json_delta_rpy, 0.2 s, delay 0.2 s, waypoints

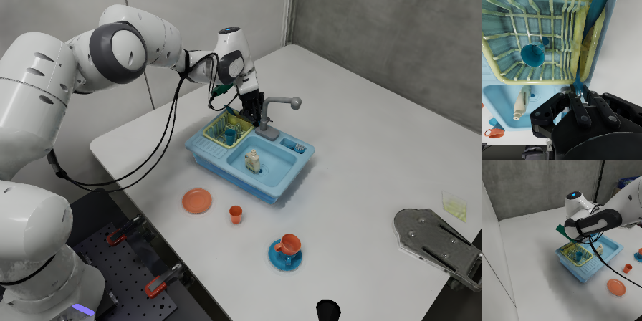R 752 153 125, 14 -26 -96, 97 23 8, 22. Camera 98 -436 878, 47 48 -74, 72 -69 1

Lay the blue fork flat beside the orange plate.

{"arm": {"position": {"x": -3.0, "y": -2.2, "z": 59.2}, "rotation": {"roll": 0.3, "pitch": -0.1, "yaw": 0.1}, "grip": 0.00}}
